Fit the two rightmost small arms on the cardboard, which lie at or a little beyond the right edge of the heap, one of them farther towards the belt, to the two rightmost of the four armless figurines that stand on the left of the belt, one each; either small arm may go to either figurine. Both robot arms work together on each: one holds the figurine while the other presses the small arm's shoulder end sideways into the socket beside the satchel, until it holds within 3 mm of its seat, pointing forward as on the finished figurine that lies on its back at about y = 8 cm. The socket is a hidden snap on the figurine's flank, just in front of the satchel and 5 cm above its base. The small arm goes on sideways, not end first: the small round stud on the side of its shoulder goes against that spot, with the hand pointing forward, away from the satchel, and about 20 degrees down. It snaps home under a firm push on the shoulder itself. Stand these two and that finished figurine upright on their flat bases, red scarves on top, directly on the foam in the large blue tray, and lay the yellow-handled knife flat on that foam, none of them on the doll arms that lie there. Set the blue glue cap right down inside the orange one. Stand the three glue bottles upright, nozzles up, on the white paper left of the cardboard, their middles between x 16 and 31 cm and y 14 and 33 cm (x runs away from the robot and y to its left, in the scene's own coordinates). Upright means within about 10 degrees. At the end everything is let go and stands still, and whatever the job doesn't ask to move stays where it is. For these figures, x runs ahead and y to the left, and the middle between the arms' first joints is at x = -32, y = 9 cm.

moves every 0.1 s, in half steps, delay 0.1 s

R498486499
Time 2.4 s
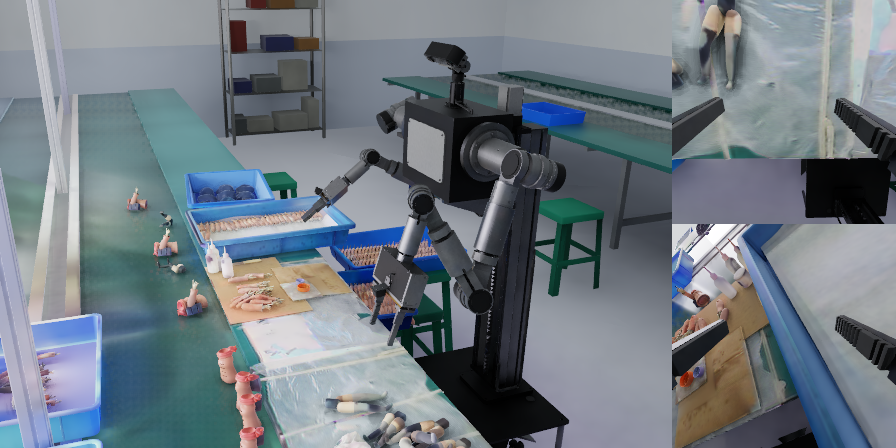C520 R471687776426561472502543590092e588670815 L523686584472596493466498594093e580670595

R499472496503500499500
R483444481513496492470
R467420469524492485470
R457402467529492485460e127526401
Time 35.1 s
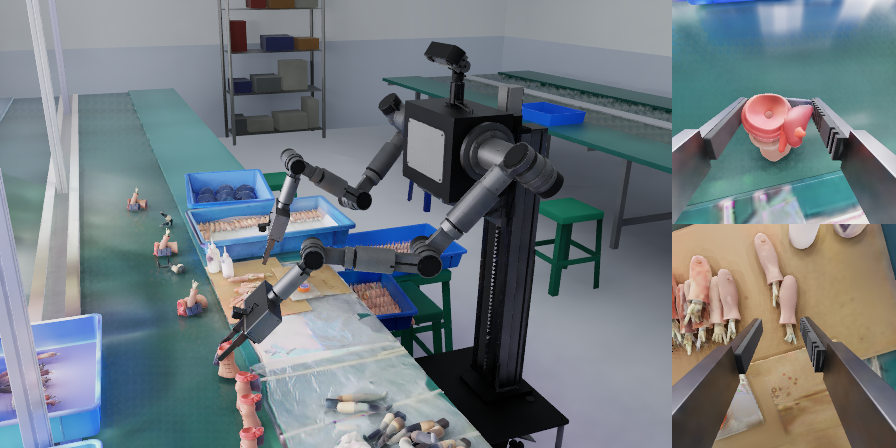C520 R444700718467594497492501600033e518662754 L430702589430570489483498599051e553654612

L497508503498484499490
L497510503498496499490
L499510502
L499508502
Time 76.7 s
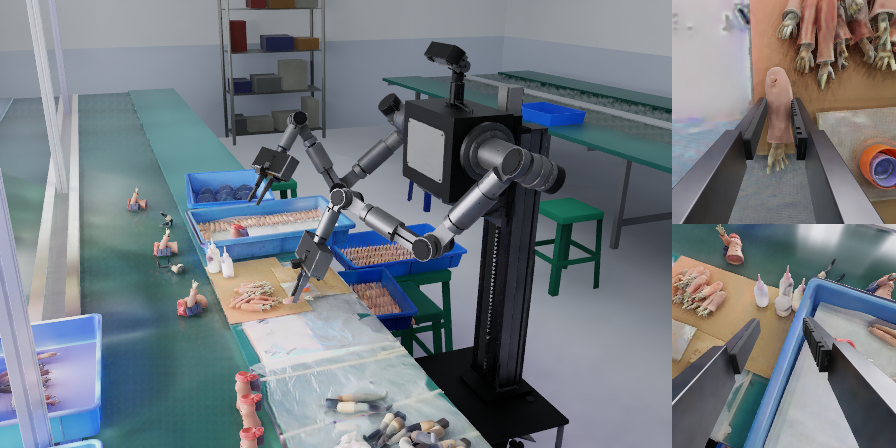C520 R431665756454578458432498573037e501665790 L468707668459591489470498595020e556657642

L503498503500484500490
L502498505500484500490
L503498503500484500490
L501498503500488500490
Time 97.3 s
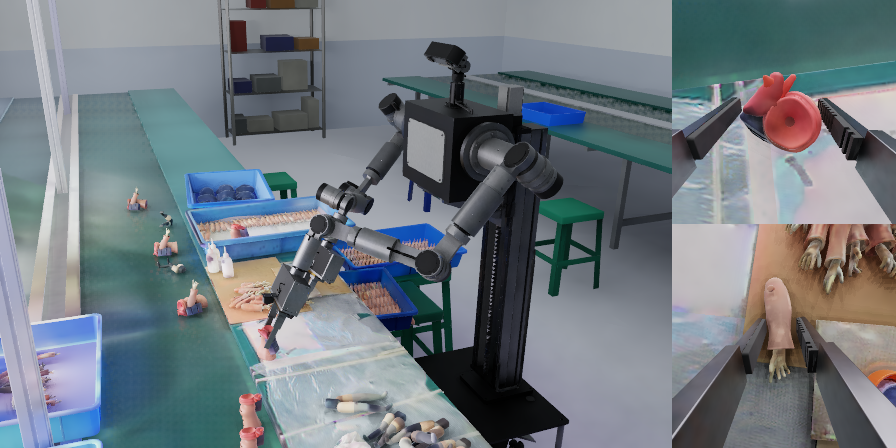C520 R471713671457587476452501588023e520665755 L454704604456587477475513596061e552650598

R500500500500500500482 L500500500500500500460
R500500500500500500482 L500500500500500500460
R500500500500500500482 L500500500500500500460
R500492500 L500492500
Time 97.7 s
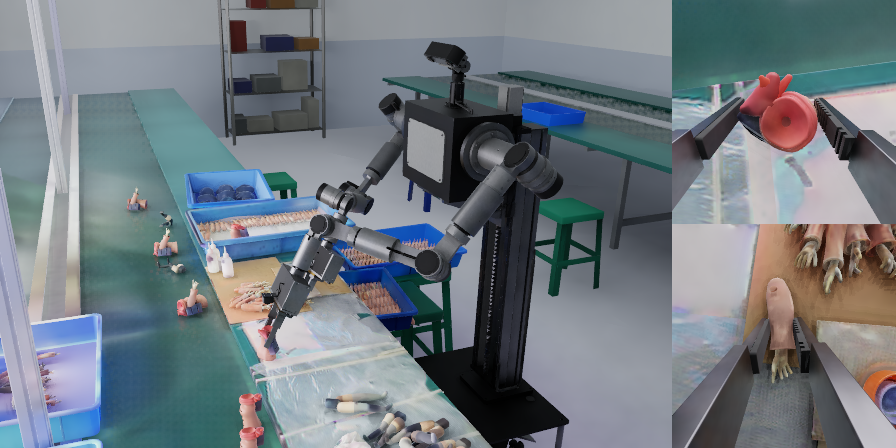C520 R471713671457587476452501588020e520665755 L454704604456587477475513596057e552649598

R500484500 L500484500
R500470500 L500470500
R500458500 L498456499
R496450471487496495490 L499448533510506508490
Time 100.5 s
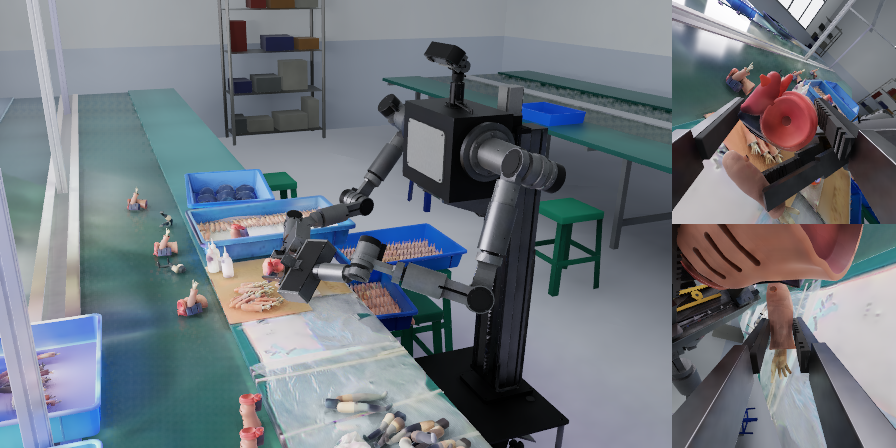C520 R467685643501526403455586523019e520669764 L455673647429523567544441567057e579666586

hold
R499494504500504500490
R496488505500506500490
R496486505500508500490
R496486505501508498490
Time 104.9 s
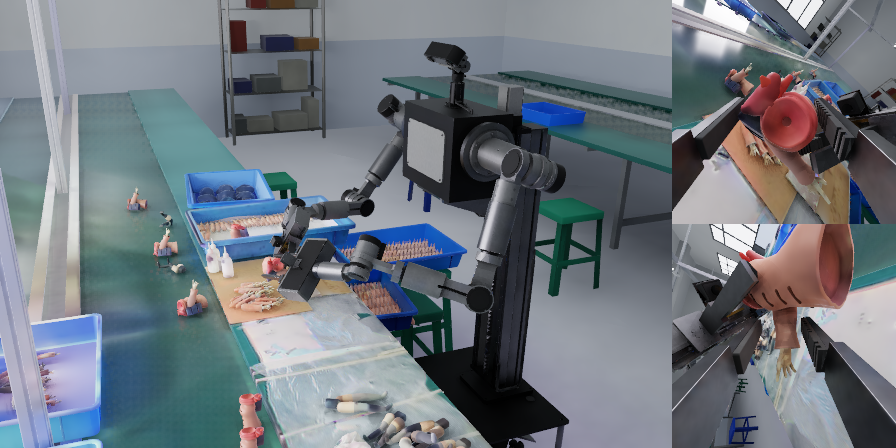C520 R465677649495526403456586525034e521672770 L455672647429523567545441567057e579666586

R501500520
R503498520
R503496522
R502494524
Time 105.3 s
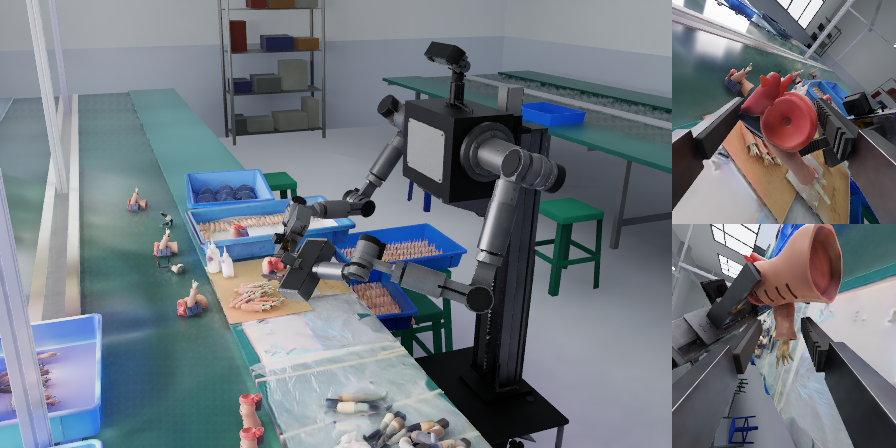C520 R465677653495525403456586525034e522673772 L455672647429523567545441567057e579666586

R499492525504496506500
R497490525509494510500
R496492516506496506500
R494490517510492512500
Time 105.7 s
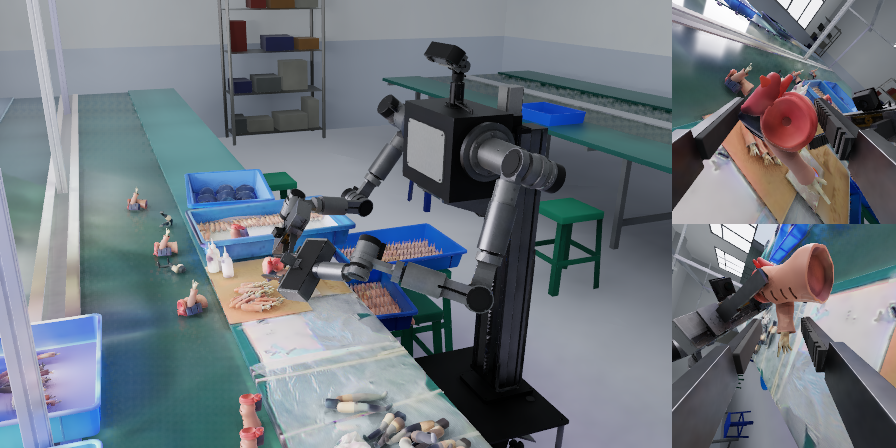C520 R465674658496528404453584526034e519673775 L455672647429523567545441567057e579666586

R494484523518486521500
R488478528523484525500
R490480528523484525500
R488478528520484526529
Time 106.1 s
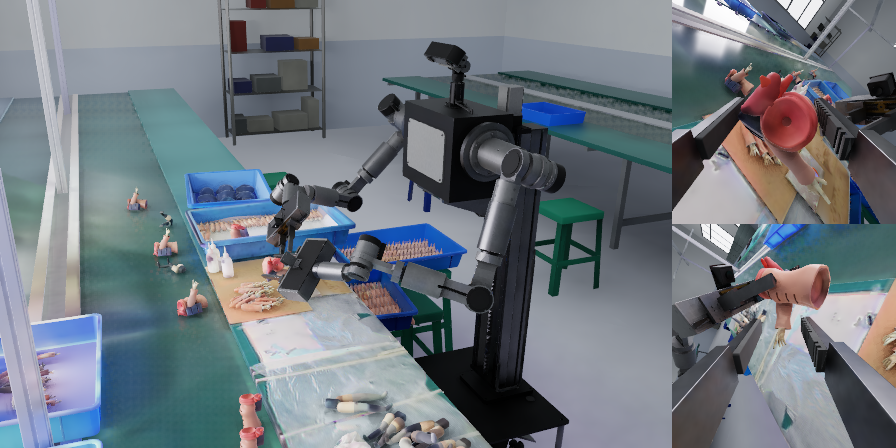C520 R464671663501540409438572531034e510669777 L455672647429523567545441567057e579666586

R489480526521484525529
R491484520517490519519
R495488515510494512506
R499496508504496506500
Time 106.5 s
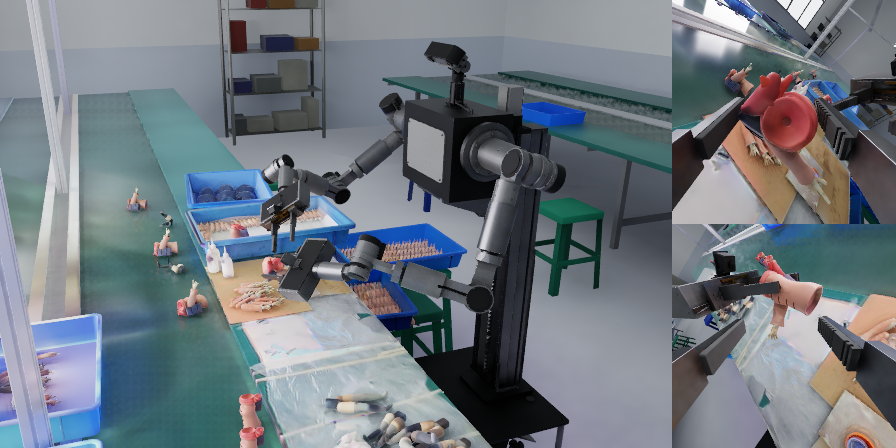C520 R462667667502552415425558533063e501663778 L455672647429523567545441567057e579666586

hold
hold
hold
L503502499499502497490
L504504499495502496490
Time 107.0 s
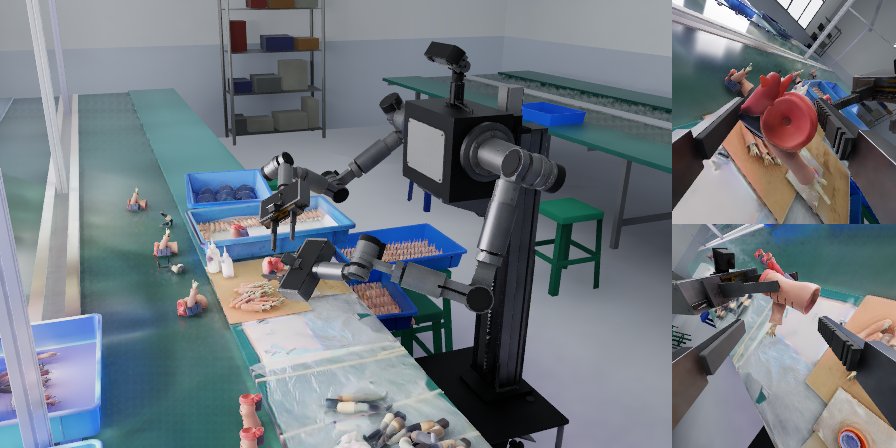C520 R462666668502553415424556533063e500662778 L455672647429523567544441567057e579665585

L506514500485504495490
L509522499476506496490
L510524497474508497490
L510524495472508494490
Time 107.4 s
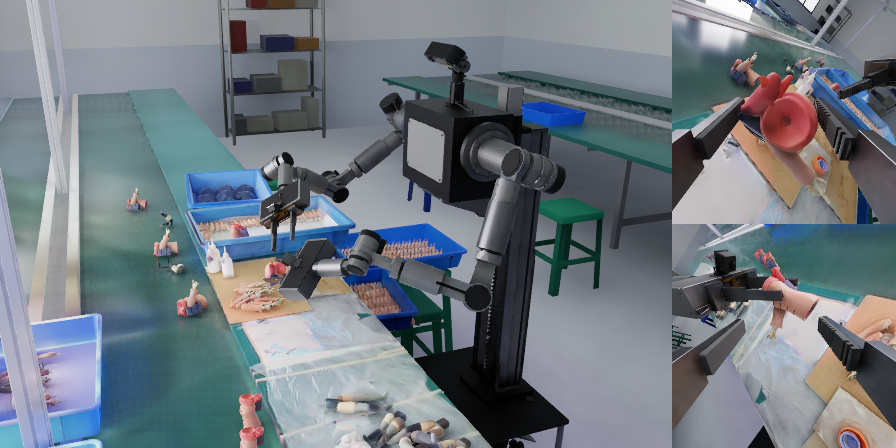C520 R462667668502553415424556533063e500662778 L457676647432533566545447572057e577663583

L508524495472506494490
L508524495474506497490
L510524495474508495490
L510524497472508494490
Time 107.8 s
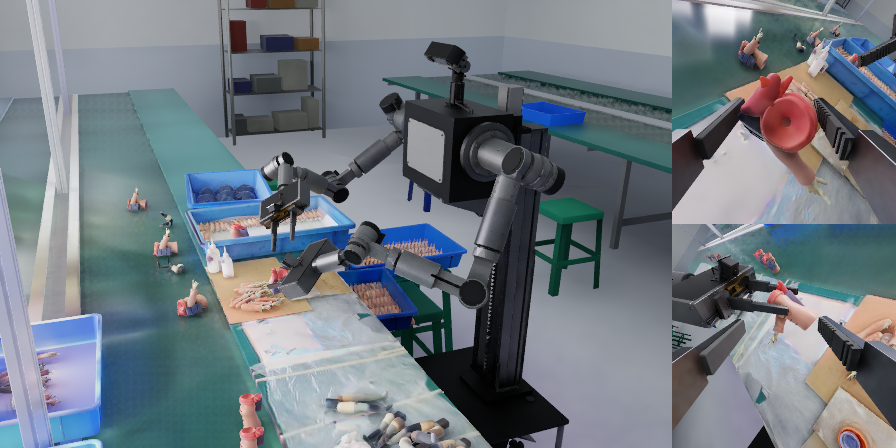C520 R462667668502553415424556533063e500662778 L459681646437548561547460579057e574660581

L508524495472506494490
L508524495472506494490
L508522495474506495490
L508522496474508495490
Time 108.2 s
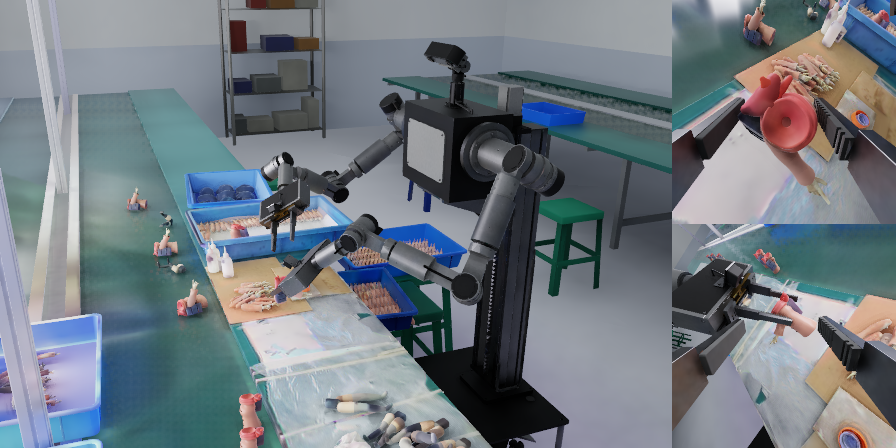C520 R462667668502553415424556533063e500662778 L461687645443562553549475583057e569656580

L510524495472508494490
L508522495472506496490
L508524495474506497490
L508524495474508495490
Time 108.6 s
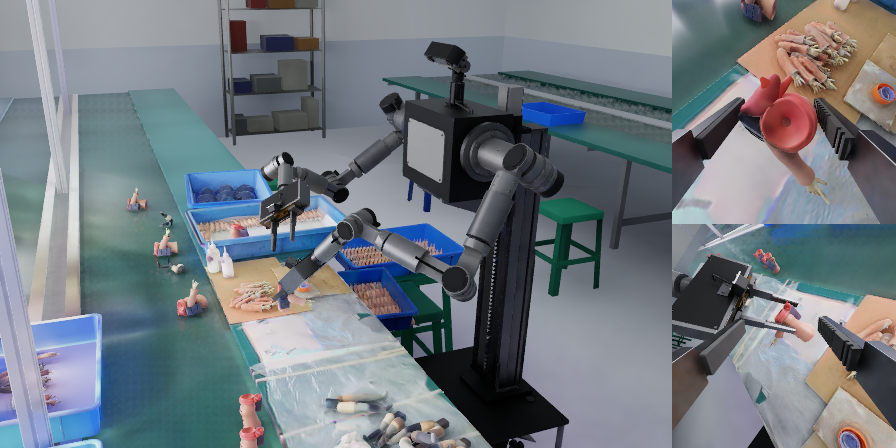C520 R462667668502553415424556533063e500662778 L463692645447574543553490584057e564653582

L508524495472506494490
L508522495472506494490e478502532
L508522495474506495490e483508536
L510524497476506496490
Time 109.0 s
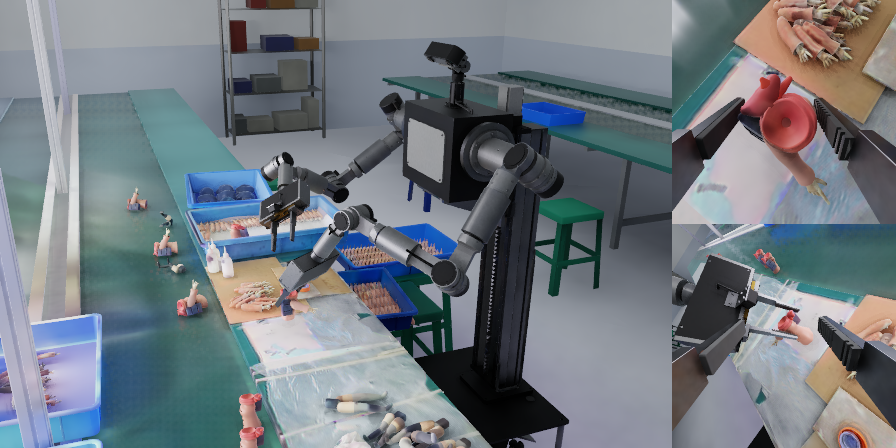C520 R462667668502553415424556533063e500662778 L465697644452583530558504582057e560651586

L507524498484504496490
L503522497492502499490
L501522498e509528527
L501520498e512532532
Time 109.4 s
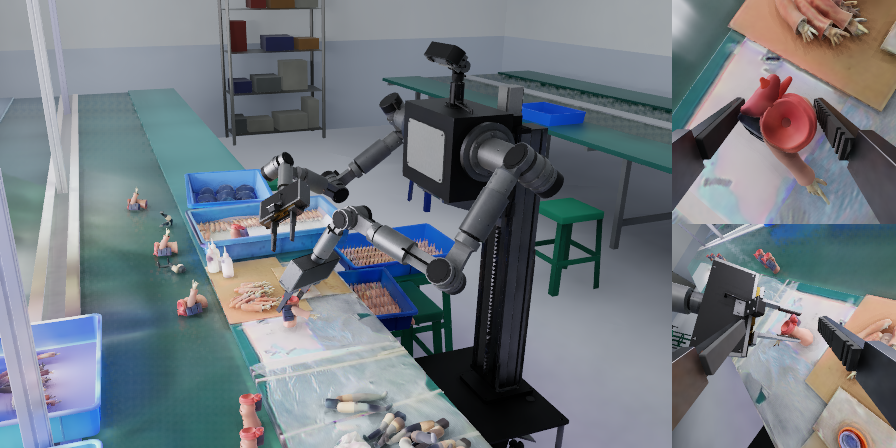C520 R462667668502553415424556533063e500662778 L466702644454586522560512579057e558653590

L502516501
L501510498
L501504498499500497519
L503502499499500497519
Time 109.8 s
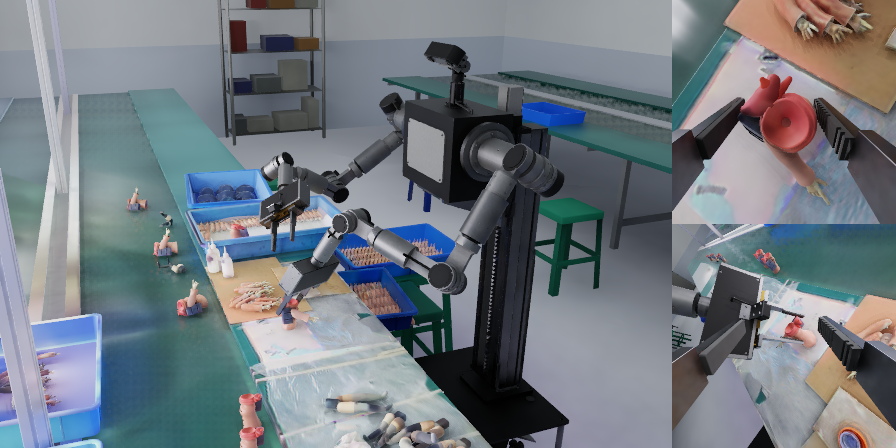C520 R462667668502553415424556533063e500662778 L465703644454586523560512579058e560656593

L501502498500500500515e504506508
Le504508506
hold
hold
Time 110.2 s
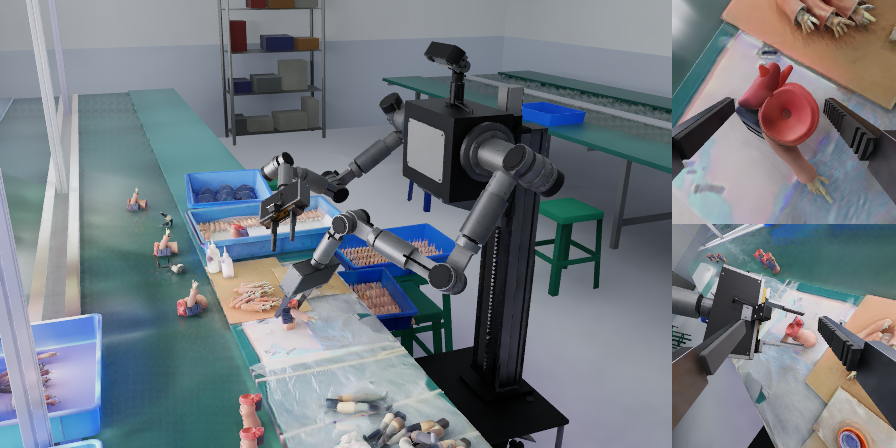C520 R462667668502553415424556533063e500662778 L466704644454586522560511579075e560656594

hold
L508484495
L516468491
L530444481500498500500
L539424469500494500500
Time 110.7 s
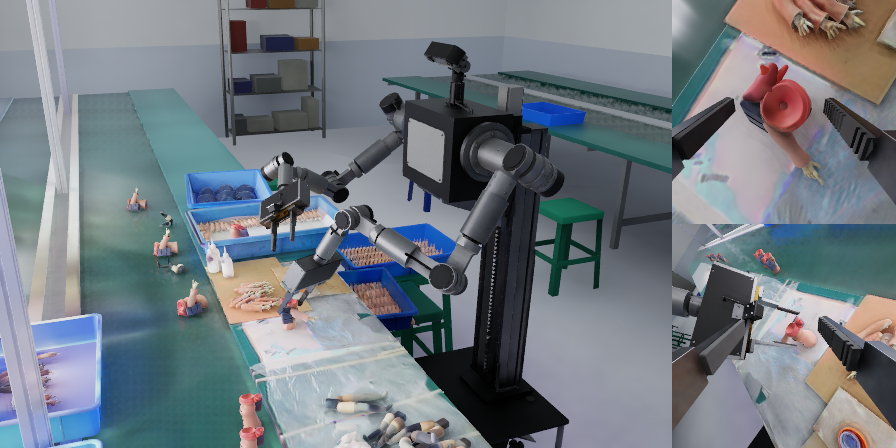C520 R462667668502553415424556533063e500662778 L469700643455586522560511579075e560656592

L534426446504482501500e513498475
L528438429506472502500e520502475
L527446420506468500495
L525446418506466500495
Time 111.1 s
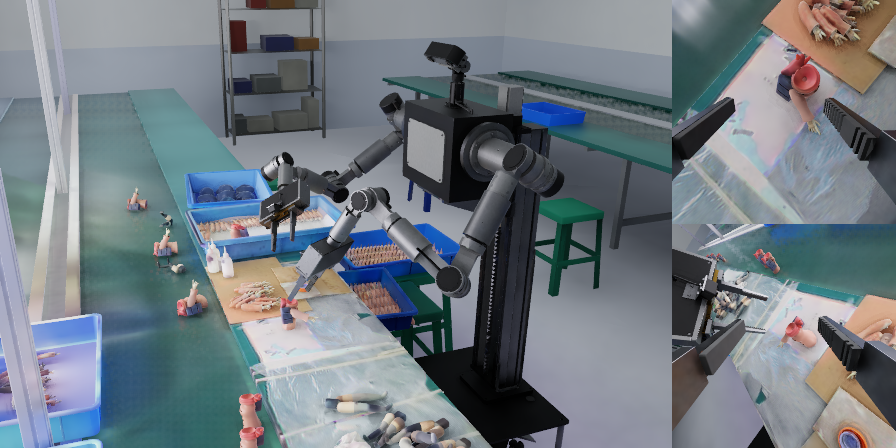C520 R462667668502553415424556533063e500662778 L475685631451585518547509588074e563655586

L524446415506464502494
L522446415506464502500
L522446415506464502495
L524444417508464503500
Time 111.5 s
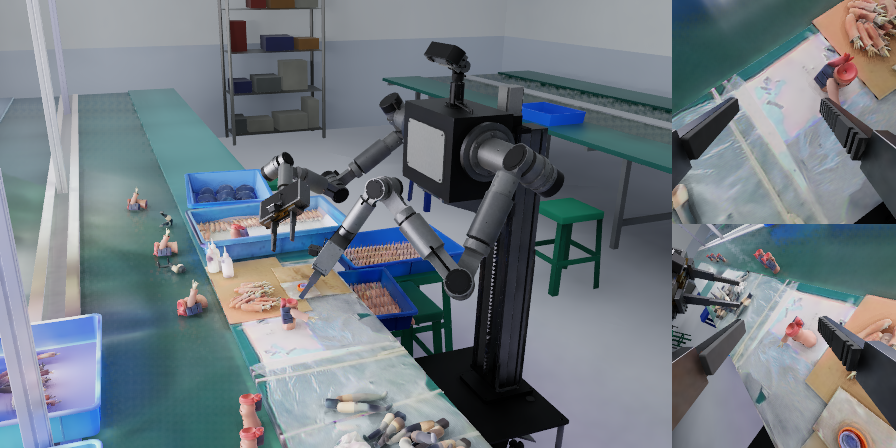C520 R462667668502553415424556533063e500662778 L480674614447585508522504597067e566653581

L524446417508466501495
L524448417506466500500
L517460440504474501500
L512474462502484501500
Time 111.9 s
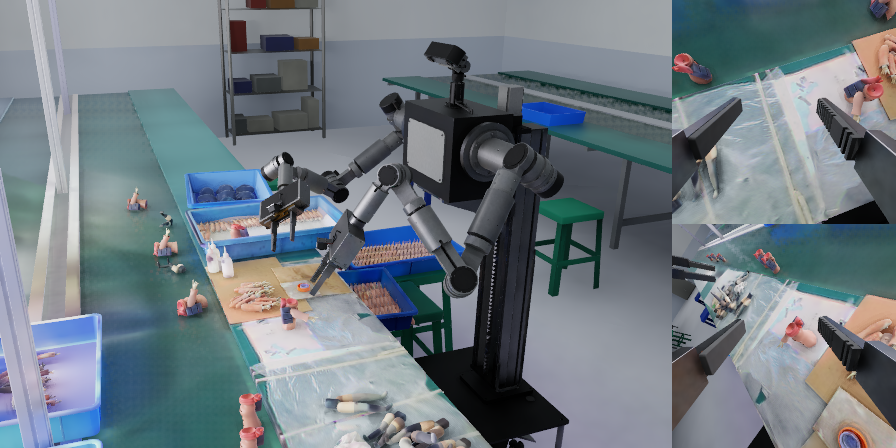C520 R462667668502553415424556533063e500662778 L485663597446584499497499600063e567650576

L505488481502492501500
L500496494
hold
hold
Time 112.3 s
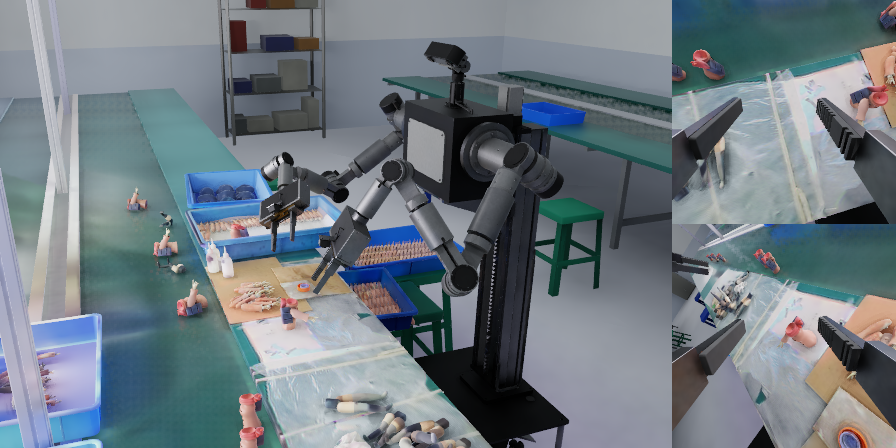C520 R462667668502553415424556533063e500662777 L486660593445584497491498600062e566649575

R498504495502500501500e500498494
R497516484508498507500e502494477
R498530471514494516500e506490460
R500538460517490523500e512488445
R504546455522486527500e515482435
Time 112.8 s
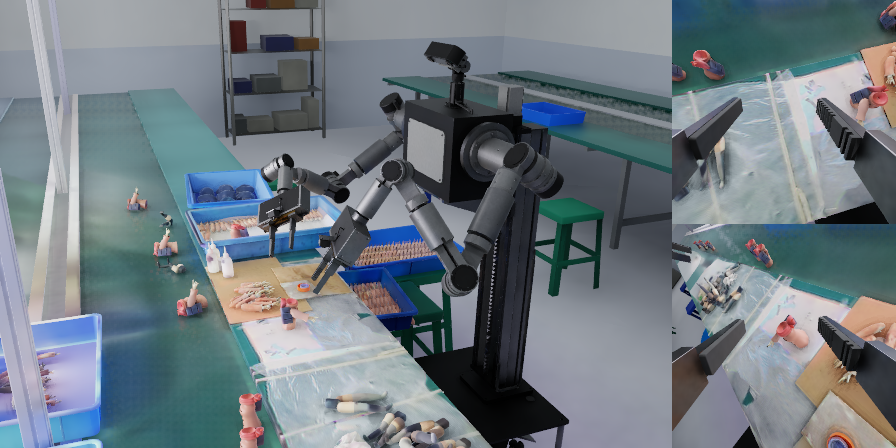C520 R461672664499559420419547535063e501661772 L486660593445584497491498600062e566649575

R511550451526484528500e520478428
R517550453528480529500e525476426
R523548459530478530500e528474429
R526540465528478527500e529476438
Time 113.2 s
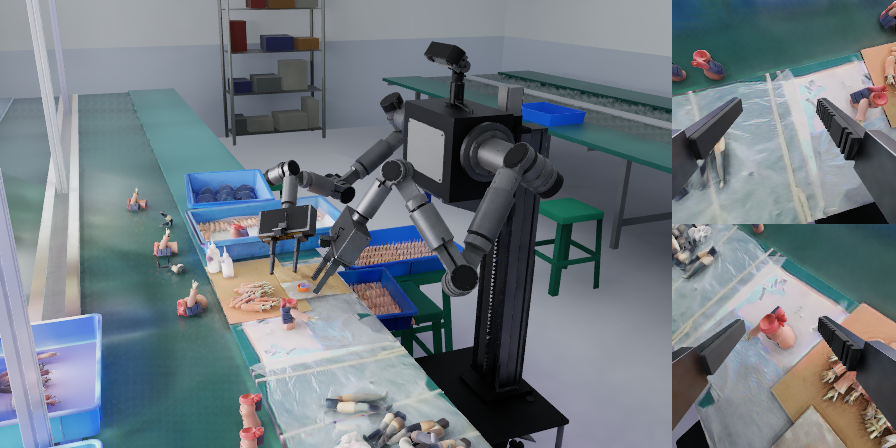C520 R463683655495574432407521530063e505656758 L486660593445584497491498600062e566649575

R525530473523480523500e527478448
R521522482518484519500e522484463
R514514490511490510500e514490478
R506504496503496503500e505496491
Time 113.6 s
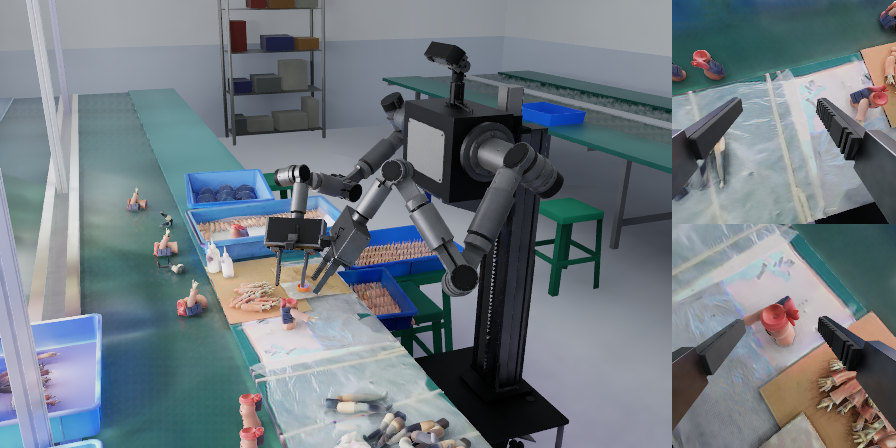C520 R468689649491583444402501518063e510652748 L486660593445584497491498600062e566649575

hold
hold
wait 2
R499504497
R499508497
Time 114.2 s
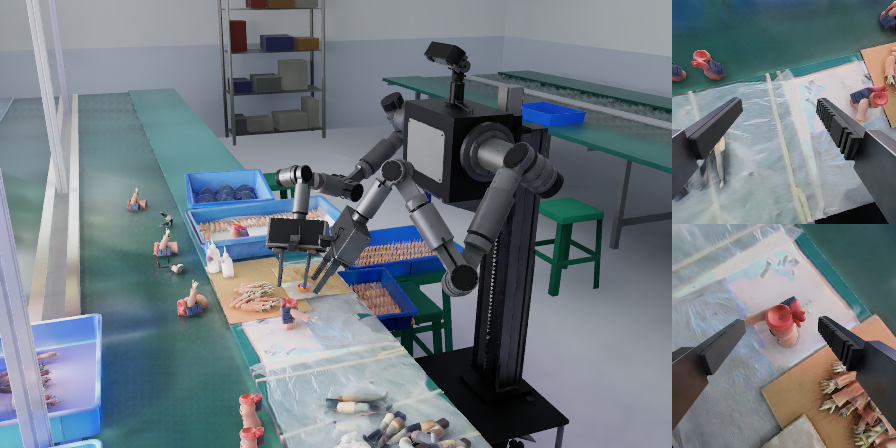C520 R468689649491583444402501518063e510652747 L486660593445584497491498600062e566649575

R498514495502498501500
R496518492
R495520490500496500500
R495522490
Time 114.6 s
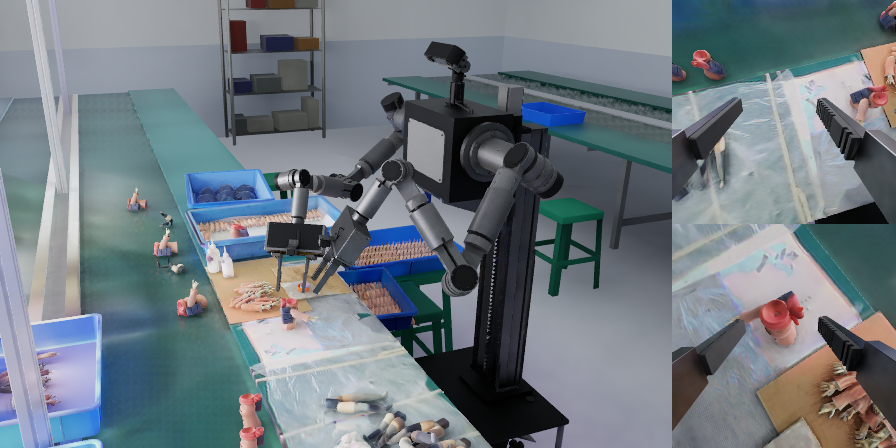C520 R467693649491583446401501517063e510651747 L486660593445584497491498600062e566649575

R495520490500496500500
R498520489
R498520489e511496487
R498520487e513496488
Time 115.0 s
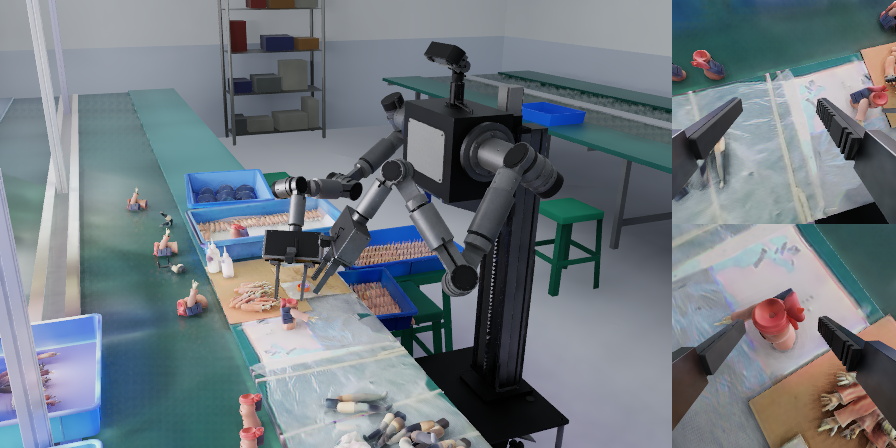C520 R466697646492583445401500514063e510650746 L486660593445584497491498600062e566649575

R500520487
R500518487
R499510491
R499504496
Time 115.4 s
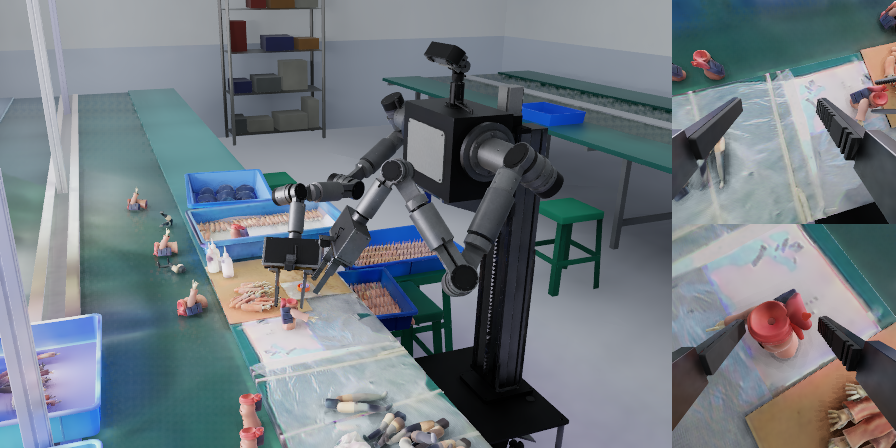C520 R466701644493583445401501514063e511649744 L486660593445584497491498600062e566649575

R499502497500498500460
R500502500500498500460
R500500500500500500460
R500500500500500500460
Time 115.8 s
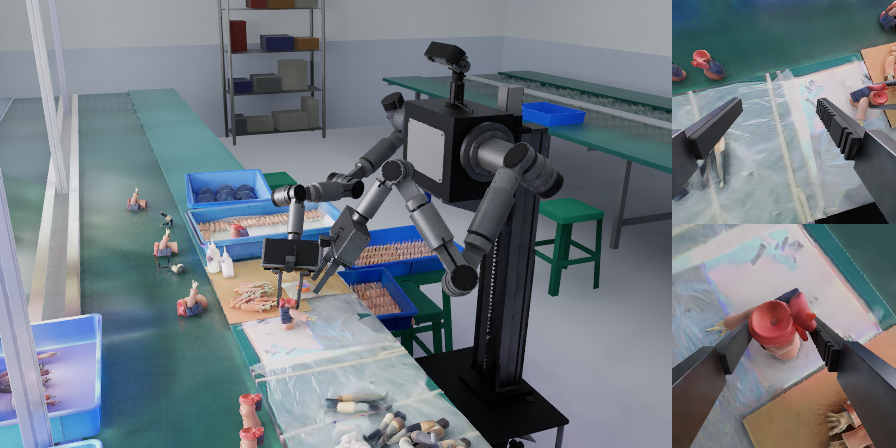C520 R466702644493584446401501514045e511648744 L486660593445584497491498600062e566649575

R500500500499500502460
R500500500500500500460
R500482500
R498462499
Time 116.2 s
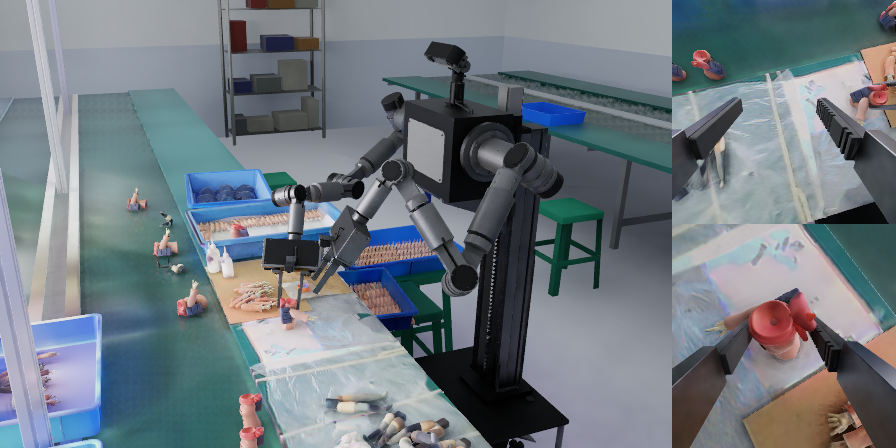C520 R466701644493583445401500514045e511649744 L486660593445584497491498600062e566649575

R494440528499494502490
R489426554499488502490
R484428575500484500490
R482430585500482500490e473502527
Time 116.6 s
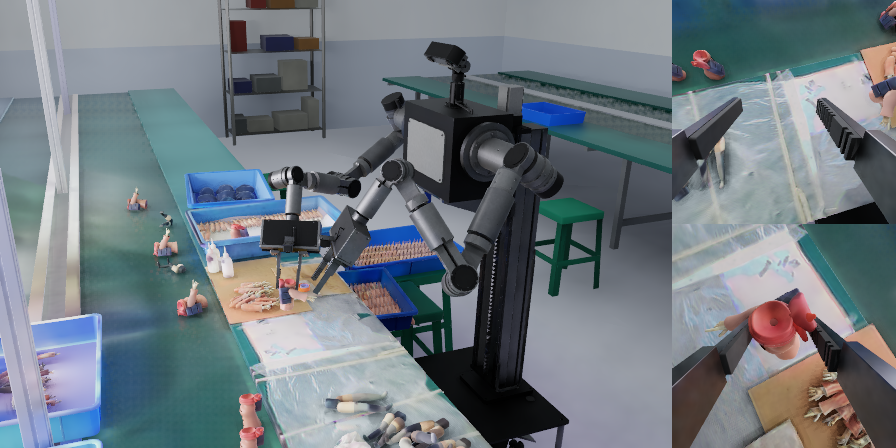C520 R465688650496583444400500507045e508648746 L486660593445584497491498600062e566649575

R479432588500482500490e472496526
R481434587500482500490
R481432587500482500490
R481432587500480500490
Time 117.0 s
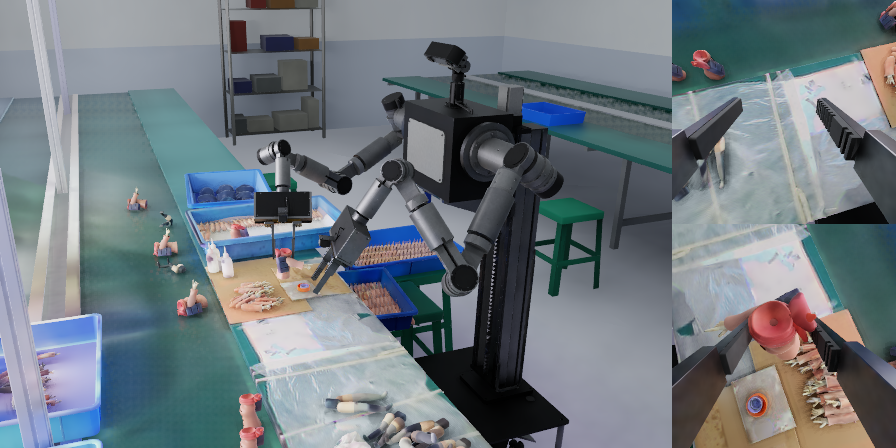C520 R461673668504583445400500493045e501647752 L486660593445584497491498600062e566649575

R485450565500486500490
R489466543500492500490
R495484519
R499496504
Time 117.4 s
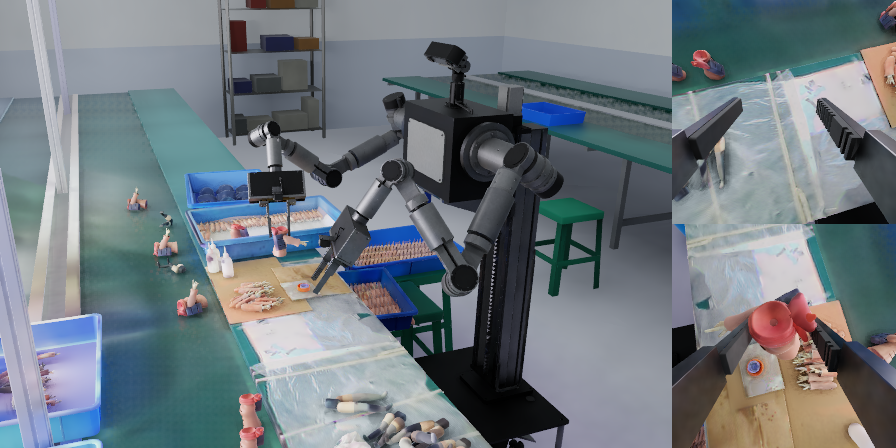C520 R459664680509583445401500484045e494643757 L486660593445584497491498600062e566649575

hold
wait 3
R491504514e495502509
R469516550503500499490e485506531
R442532602503500497490e474512559
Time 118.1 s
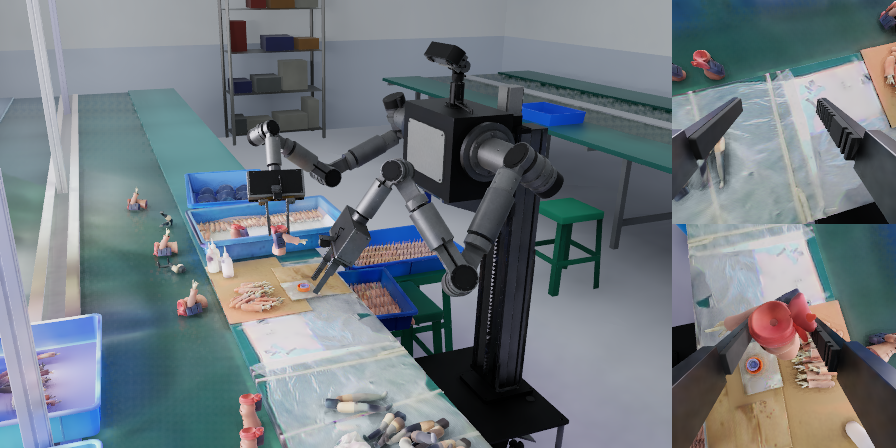C520 R457664683509583445401500483045e492643760 L486660593445584497491498600062e566649575

R425544649504502495490e466516588
R419548688505502493490e466518613
R424542717e470514630
R438532735e481510642
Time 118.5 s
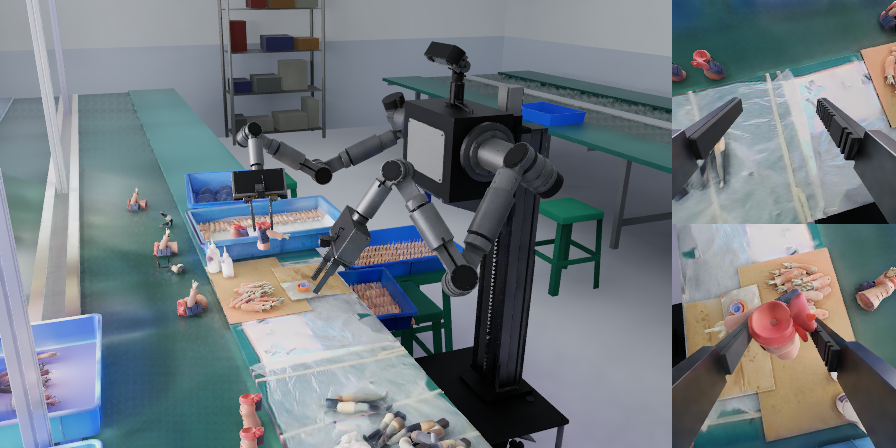C520 R442673716512584448402503483045e486646778 L486660593445584497491498600062e566649575

R459520738498502499490e490504645
R477508730e501496639
R491498707497502503490e509490627
R504488672496502505490e516490608
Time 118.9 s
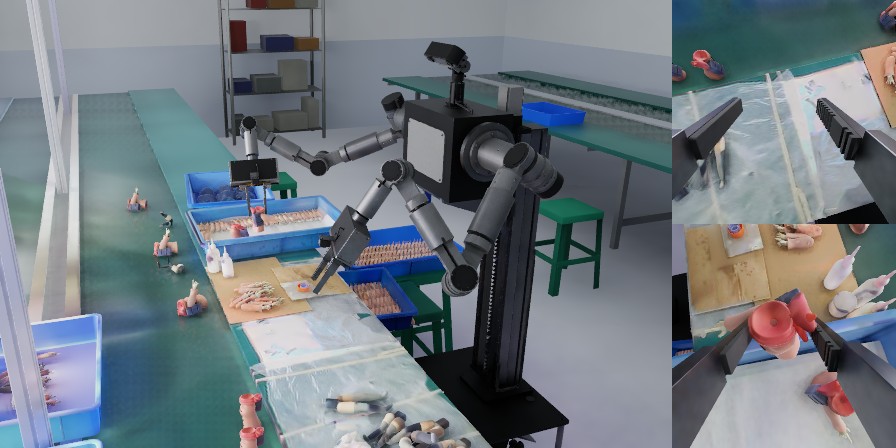C520 R434676770511583446402502483045e485646808 L486660593445584497491498600062e566649575

R508486631e516488580
R506490577499502502490e511492546
R502496529e507500517
R502500505
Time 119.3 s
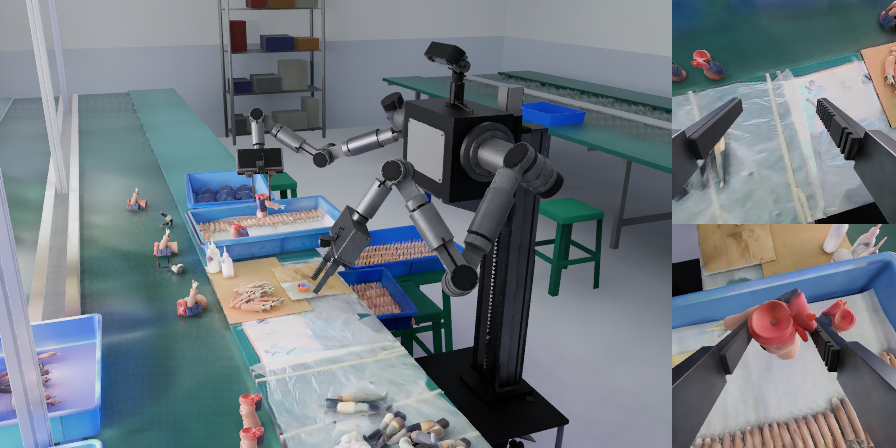C520 R435674788509583445401500484045e487644822 L486660593445584497491498600062e566649575

hold
hold
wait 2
R500504500
R500508500
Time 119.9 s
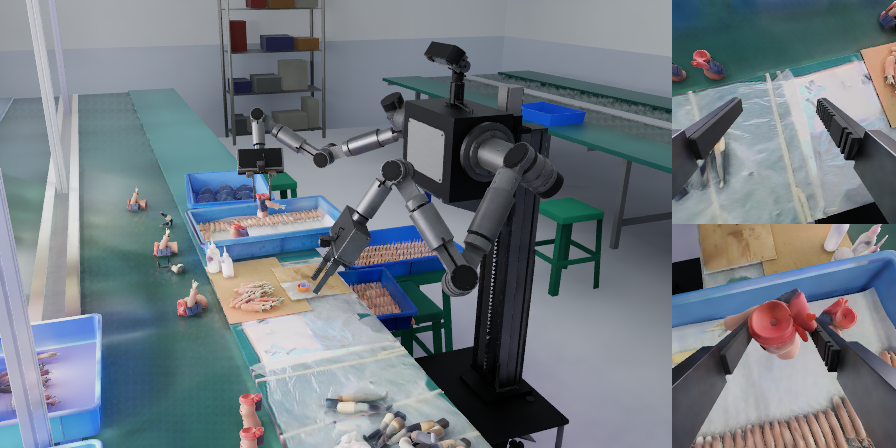C520 R435674788509583445401500484045e487645822 L486660593445584497491498600062e566649575

R499516497
R499520496
R500522494500502500490
R499524496
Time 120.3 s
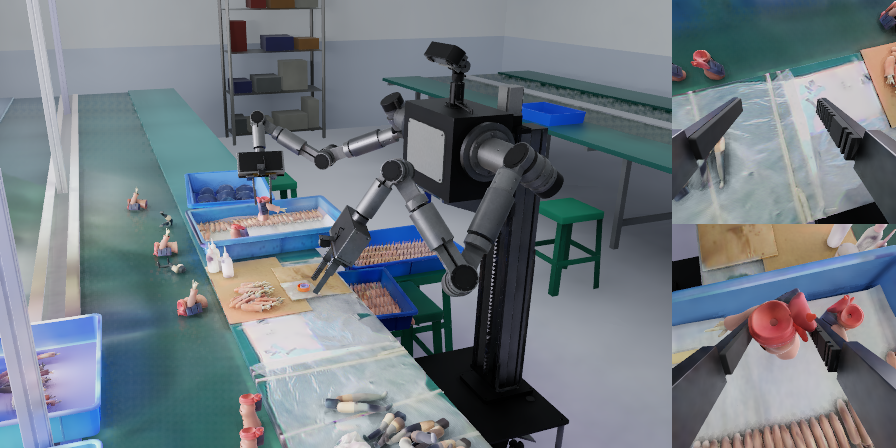C520 R436677788509583445401501484045e488646822 L486660593445584497491498600062e566649575

R499524496
R500524494500502500490
R500524494
R499524496500502500490
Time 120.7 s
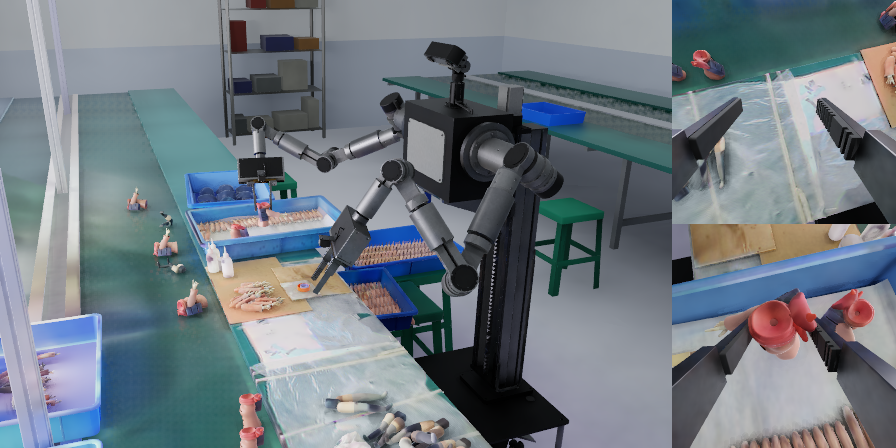C520 R436683787509583445401501485045e490649821 L486660593445584497491498600062e566649575

R499522496
R500522494501502498490
R500524494
R499524496500502500490
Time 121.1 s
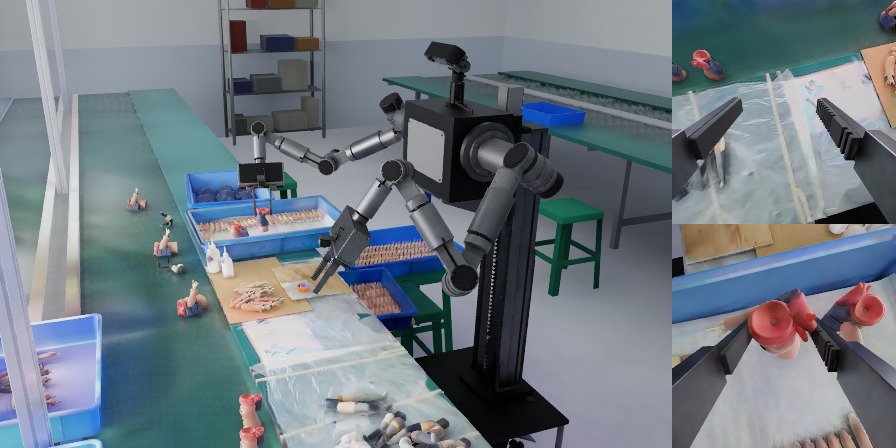C520 R435687785508583445401501487045e492651821 L486660593445584497491498600062e566649575

R499524496
R499524496500502500490
R499522496
R499524496500502500490
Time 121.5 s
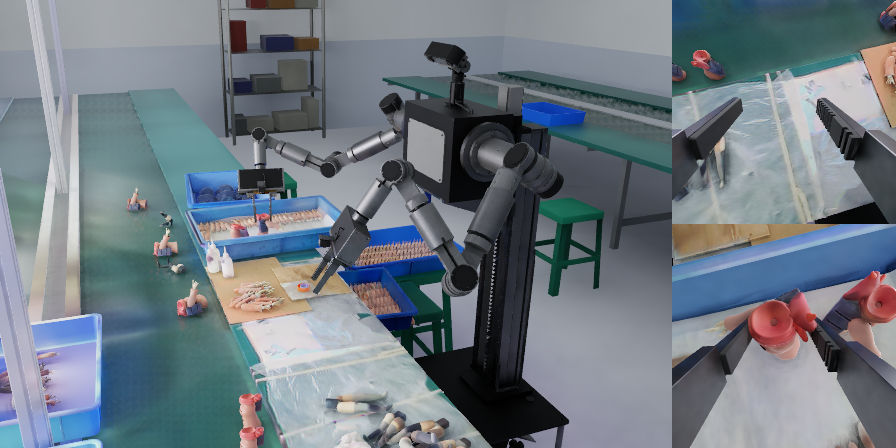C520 R435692785507583445401501488045e494653820 L486660593445584497491498600062e566649575

R499522496
R501518496
R501512498
R500506500
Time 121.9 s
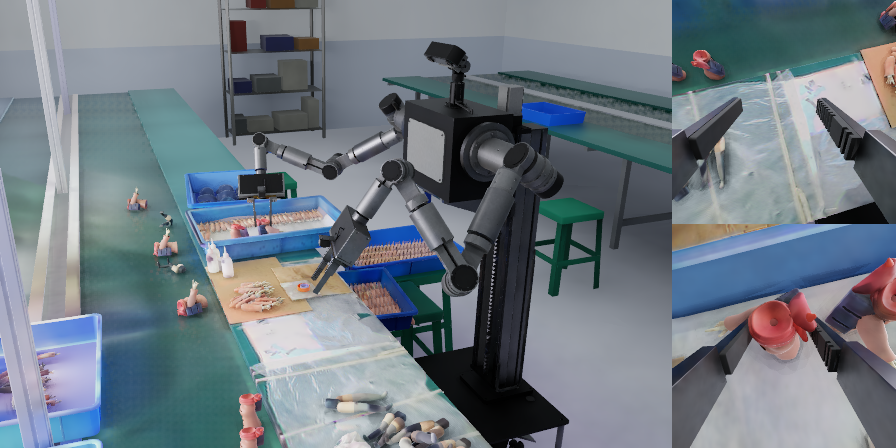C520 R435696784507583445401501489045e495655820 L486660593445584497491498600062e566649575

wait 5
R501492504
R498484510
R494462517500504500490
R492442523500506500490
